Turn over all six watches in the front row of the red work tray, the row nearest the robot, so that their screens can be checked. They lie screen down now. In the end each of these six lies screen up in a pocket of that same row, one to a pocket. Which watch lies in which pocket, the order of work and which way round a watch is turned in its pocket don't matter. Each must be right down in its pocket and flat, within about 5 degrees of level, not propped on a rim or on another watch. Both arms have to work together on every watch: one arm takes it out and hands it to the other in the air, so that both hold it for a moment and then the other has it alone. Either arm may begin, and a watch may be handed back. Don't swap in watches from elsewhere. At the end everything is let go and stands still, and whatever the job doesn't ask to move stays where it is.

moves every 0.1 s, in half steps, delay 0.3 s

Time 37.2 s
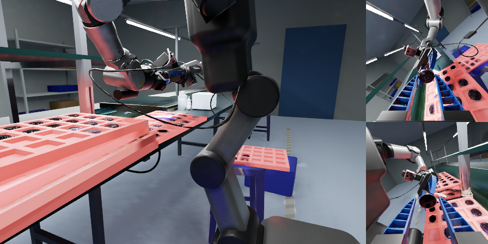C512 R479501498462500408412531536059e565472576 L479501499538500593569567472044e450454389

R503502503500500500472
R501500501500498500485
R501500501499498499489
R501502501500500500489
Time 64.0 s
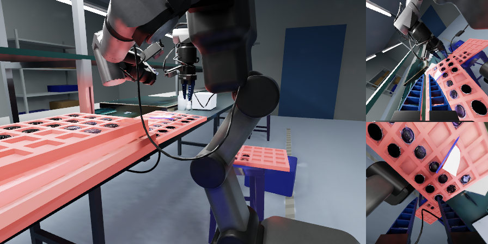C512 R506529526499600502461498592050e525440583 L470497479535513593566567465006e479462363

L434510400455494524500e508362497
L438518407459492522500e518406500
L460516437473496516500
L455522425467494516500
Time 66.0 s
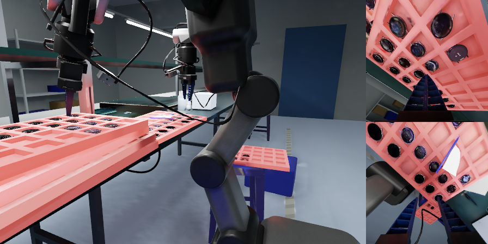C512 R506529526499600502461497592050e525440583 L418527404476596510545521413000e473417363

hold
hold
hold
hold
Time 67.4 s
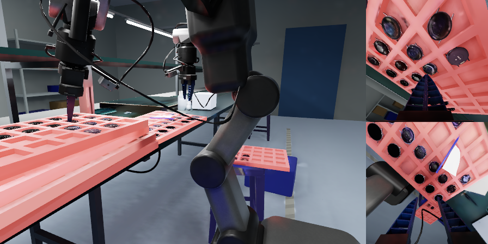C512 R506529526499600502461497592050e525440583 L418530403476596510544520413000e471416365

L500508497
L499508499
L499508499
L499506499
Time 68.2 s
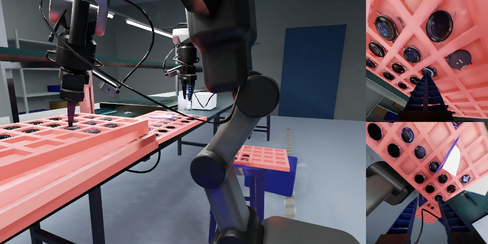C512 R506529526499600502461497592050e525440583 L418533403476597510545520413000e468416368

L500506500
L500500500
L500500500
L501500499
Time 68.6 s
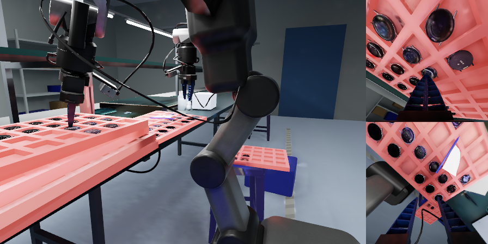C512 R506529526499600502461497592050e525440583 L418534403476596510545520413000e467416368

L501498499
L503496497
hold
hold
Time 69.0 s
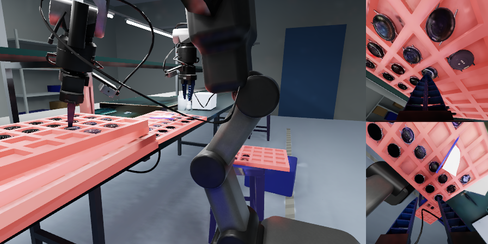C512 R506529526499600502461497592050e525440583 L418534403475596510544520413000e467416369

L500502503
L503506500
L504508498
L508506494
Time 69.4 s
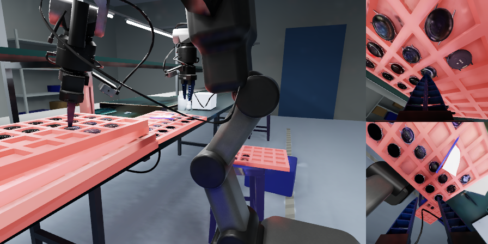C512 R506529526499600502461497592050e525440583 L418534403476596510545520413000e468416368

L511502491
L514500491
L511502491
L508502494
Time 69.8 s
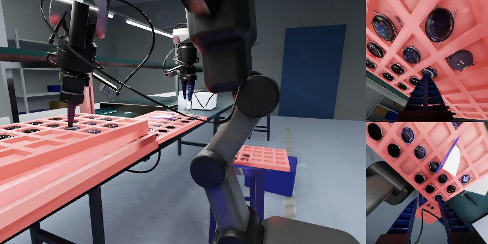C512 R506529526499600502461497592050e525440583 L418534403475596510544521413000e468416368

L510502492
L511500491
L510500492
L507500495
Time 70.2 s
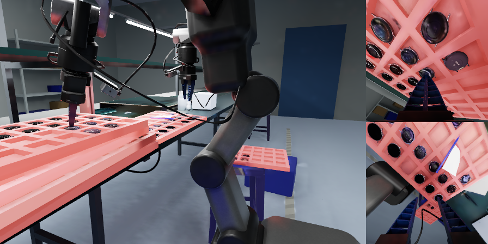C512 R506529526499600502461497592050e525440583 L420534402475596510544521413000e469416366

L507504495
L505508497
L505506497
L505502497
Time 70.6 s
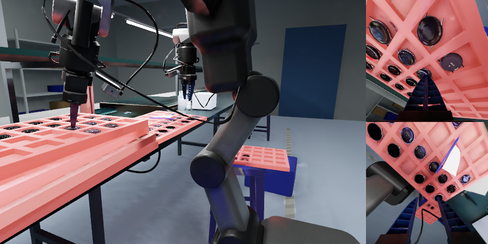C512 R506529526499600502461497592050e525440583 L421534401476596510544520413000e471417365

L505500497
L505500497
L500500500
L500500500
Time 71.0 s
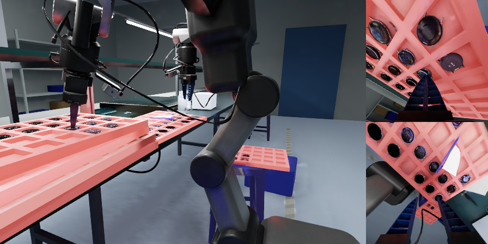C512 R506529526499600502461497592050e525440583 L421534401475596510544521413000e471417365

hold
hold
hold
hold
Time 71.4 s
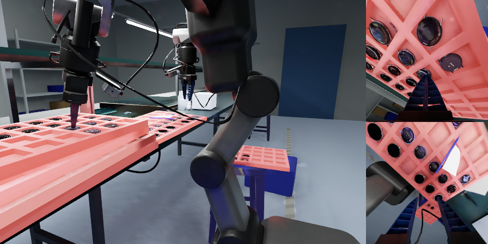C512 R506529526499600502461497592050e525440583 L422534401476596510544520413000e472417364

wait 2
L499494501503502500500
L499488504507504501500
L489484515518508500500
L486484522528514498500
L483490519525512499500
L484496512517506499500
L488500511514506499500
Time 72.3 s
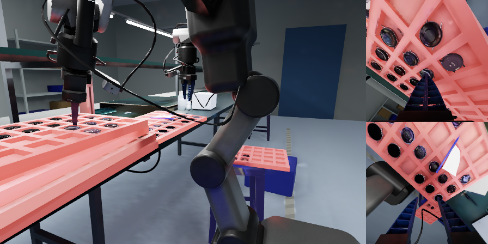C512 R506529526499600502461497592050e525440583 L422532403478595520538528412000e474418362

L489498512514508499500
L488504511517506499500
L489508515520510499500
L493510507514506499500
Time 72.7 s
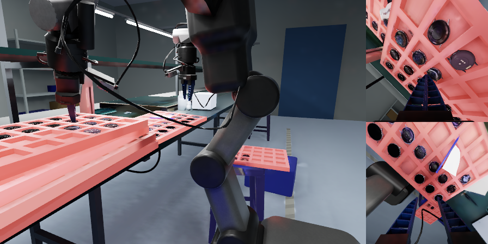C512 R506529526499600502461497592050e525440583 L419531407481592535532540414000e473418363

L497510500507502498500
L500506500
hold
hold
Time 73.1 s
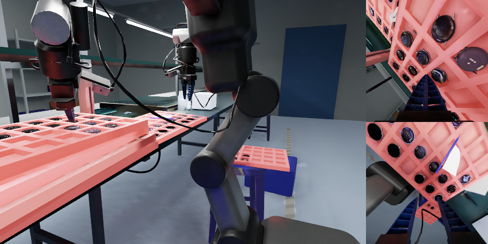C512 R506529526499600502461497592050e525440583 L418532409484587547527549417000e470420365

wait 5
L500504500
L500510500
L499512499
L500510497
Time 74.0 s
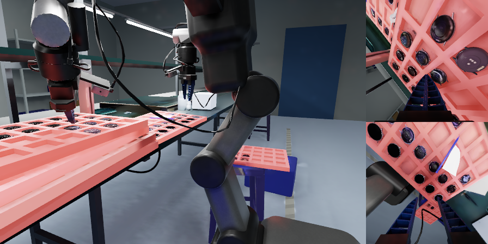C512 R506529526499600502461497592050e525440583 L418533409484587547527550418000e469421365

L501506496
L501504496
L503504494
L504502493
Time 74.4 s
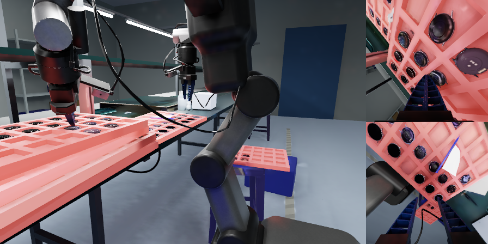C512 R506529526499600502461497592050e525440583 L418534409484587547527550418000e468422366

L507502490
L508502488
L507502493
L508502491
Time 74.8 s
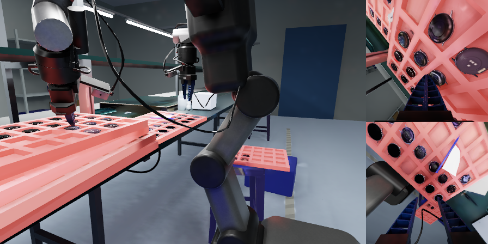C512 R506529526499600502461497592050e525440583 L418535409484587547527550418000e468422365

L509502490
L509504490
L511504491
L511504488
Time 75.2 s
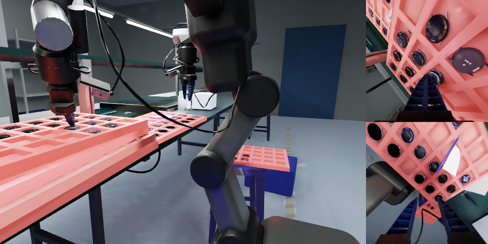C512 R506529526499600502461497592050e525440583 L418534408484587547527550418000e469422365

L511504488
L511504491
L508504494
L507504495
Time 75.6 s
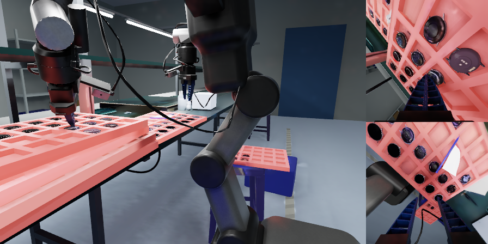C512 R506529526499600502461497592050e525440583 L419534407484586548526550418000e470422364

L507504495
L500500500
hold
hold
hold
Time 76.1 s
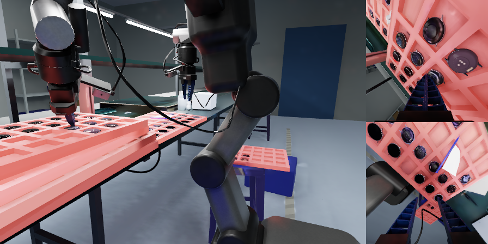C512 R506529526499600502461497592050e525440583 L419534406484587548527550418000e470421364

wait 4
L500482500
L499462501
L496458507
L498462509
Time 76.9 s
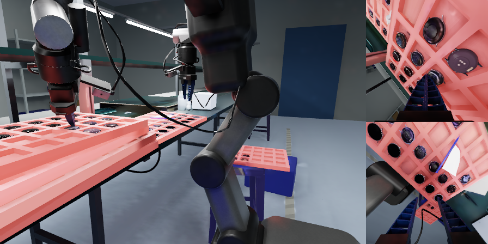C512 R506529526499600502461497592050e525440583 L419534406485587547527549417000e471421364

L500478506
L497492506
L499498504
L500498503
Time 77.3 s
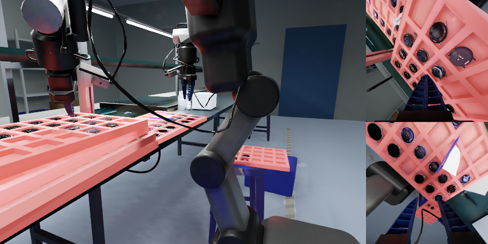C512 R506529526499600502461497592050e525440583 L419527406485587547527549417000e475419361

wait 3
L511464502501500501540
L526432501501500501540
L541410502502502504540
L555404501502502504529
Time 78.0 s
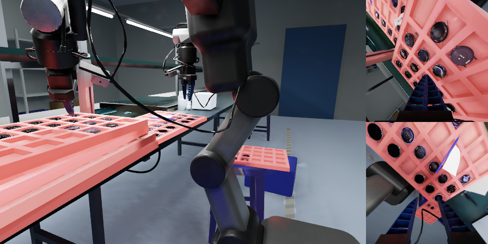C512 R506529526499600502461497592050e525440583 L420525406485587547528549417006e478419360

L545428500502500504515
L533452500500500503505
L517478499
L503494500
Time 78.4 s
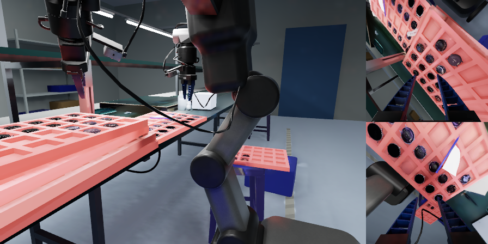C512 R506529526499600502461497592050e525440583 L430509406484587547527550418057e496421352

hold
hold
hold
hold
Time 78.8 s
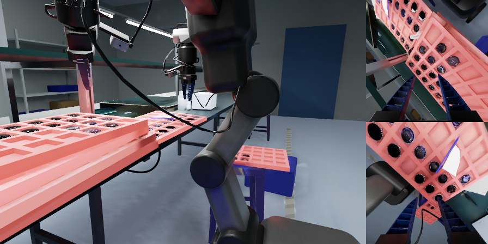C512 R506529526499600502461497592050e525440583 L433504406484586548527550418059e502421351

hold
hold
hold
hold
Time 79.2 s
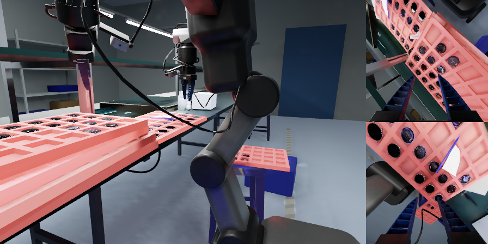C512 R506529526499600502461497592050e525440583 L433504406484587547526550418059e502421351

hold
hold
hold
hold
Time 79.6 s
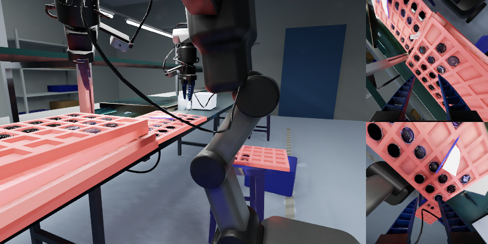C512 R506529526499600502461497592050e525440583 L433504406484587547526550418059e502421351

hold
hold
hold
hold
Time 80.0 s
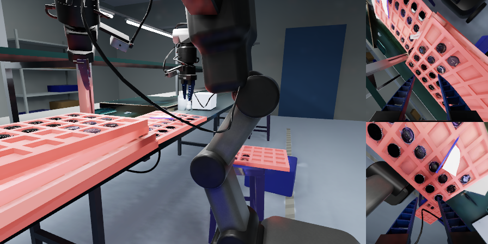C512 R506529526499600502461497592050e525440583 L433504406484587547526550418059e502421351

done
